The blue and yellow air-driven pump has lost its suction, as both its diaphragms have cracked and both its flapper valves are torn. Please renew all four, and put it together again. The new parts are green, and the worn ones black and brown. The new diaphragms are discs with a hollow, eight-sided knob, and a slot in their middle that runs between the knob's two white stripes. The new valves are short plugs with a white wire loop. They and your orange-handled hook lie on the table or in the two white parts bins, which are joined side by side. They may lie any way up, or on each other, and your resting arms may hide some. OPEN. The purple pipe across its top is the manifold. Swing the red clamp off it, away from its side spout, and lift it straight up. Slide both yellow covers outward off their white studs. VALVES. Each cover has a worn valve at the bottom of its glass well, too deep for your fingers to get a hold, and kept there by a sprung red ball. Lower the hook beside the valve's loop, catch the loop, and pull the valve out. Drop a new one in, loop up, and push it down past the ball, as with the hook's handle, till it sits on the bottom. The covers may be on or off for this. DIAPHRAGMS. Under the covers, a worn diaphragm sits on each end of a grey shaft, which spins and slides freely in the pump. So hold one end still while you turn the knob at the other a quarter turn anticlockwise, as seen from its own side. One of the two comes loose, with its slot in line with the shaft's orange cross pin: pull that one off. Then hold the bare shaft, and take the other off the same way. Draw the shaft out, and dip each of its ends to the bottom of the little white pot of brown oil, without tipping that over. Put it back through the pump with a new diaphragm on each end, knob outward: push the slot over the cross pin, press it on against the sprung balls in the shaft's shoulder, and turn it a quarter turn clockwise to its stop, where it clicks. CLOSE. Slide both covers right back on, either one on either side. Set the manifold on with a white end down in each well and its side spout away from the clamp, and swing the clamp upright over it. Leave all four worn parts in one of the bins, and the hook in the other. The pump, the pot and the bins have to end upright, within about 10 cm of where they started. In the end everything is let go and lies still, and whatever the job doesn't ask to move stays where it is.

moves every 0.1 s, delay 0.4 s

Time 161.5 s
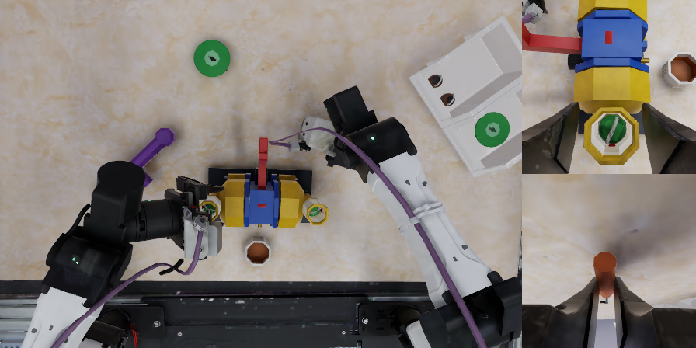C597 R560692237519598495527500596015 L487661217586551500499502400061

R500498502 L499500501500500500466
R500498502 L499500501500500500466
R500498502
R500498502
R500498502
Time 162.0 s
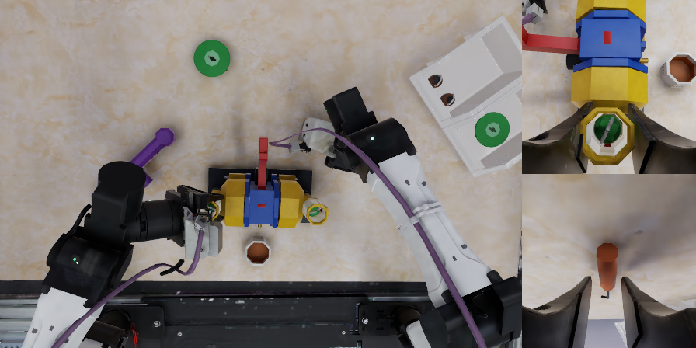C597 R561692236519598494527501596031 L487661217586551499499501400035

R499485502
R498471501
R497458501
R496447502
R499442494503500507530
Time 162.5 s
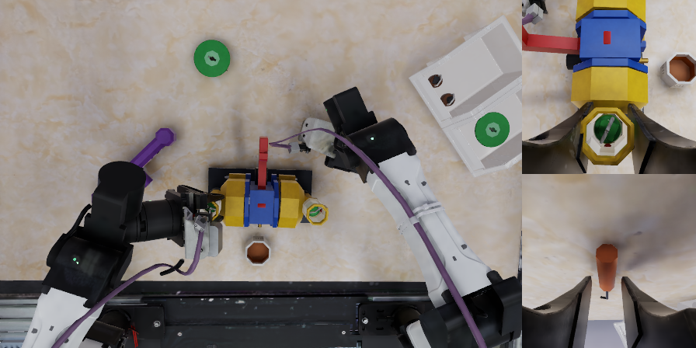C597 R560692237519598494526501596031 L487661217586551499498501400035

R503441485503499512530
R505451481501498513522
R508455478501497516500
R510462475500497519500
R507473476498497516500
